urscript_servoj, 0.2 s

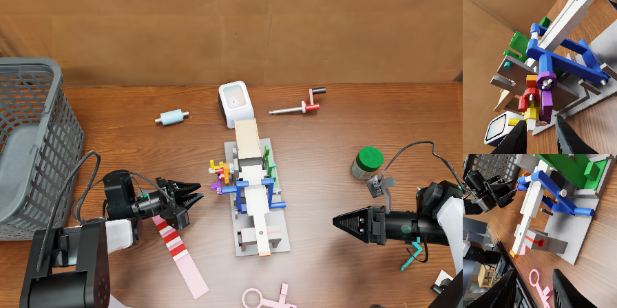R joints -28 85 53 -83 -62 -58, 224 -197 183, 24 86 -45, 36 -51 -78, 31. L joints 8 99 29 36 73 85, 322 125 127, 36 -92 -16, -61 -11 -78, 24. Camera 20 36 866, 48 0 -88, -2 -100 -1
servoj([-0.4814, 1.4846, 0.9192, -1.4450, -1.0818, -1.0071]) # right
rq_move(175) # right
servoj([0.1332, 1.7335, 0.5134, 0.6354, 1.2721, 1.4748]) # left
rq_move(194) # left

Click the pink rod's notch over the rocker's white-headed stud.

servoj([-0.4297, 1.5466, 0.9553, -1.5062, -1.0151, -1.3205]) # right
rq_move(172) # right
servoj([0.1684, 1.6665, 0.4699, 0.5960, 1.2584, 1.2275]) # left
rq_move(192) # left
